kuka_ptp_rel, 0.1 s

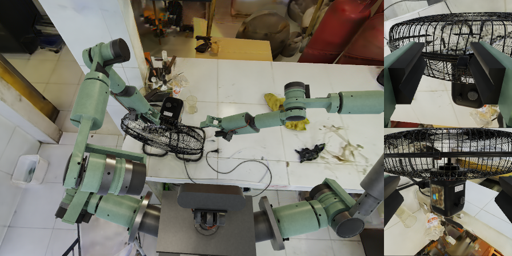R joints 55 57 -19 -113 124 30 -80, 294 -3 471, 18 71 -68, 3 69 72, 75. L joints -97 111 -77 107 -47 87 -158, 302 218 503, 2 -30 -95, 27 92 -28, 38. Camera -114 37 1235, 47 3 -88, 6 -100 0

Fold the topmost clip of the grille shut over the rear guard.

R: GRIP(75.1)
L: PTP_REL {A1 -0.57, A2 -0.18, A3 0.28, A4 -0.08, A5 0.44, A6 0.64, A7 -0.12}
L: GRIP(39.8)
